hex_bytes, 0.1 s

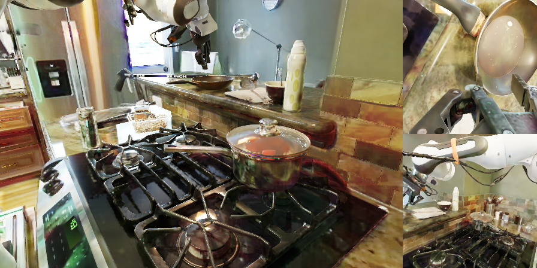R 20 89 1047, 18 85 50, 28 -53 80, 40. Camera 377, -1 36 93, 100 2 0

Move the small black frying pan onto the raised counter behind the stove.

8018008087FC7FD80A8A5
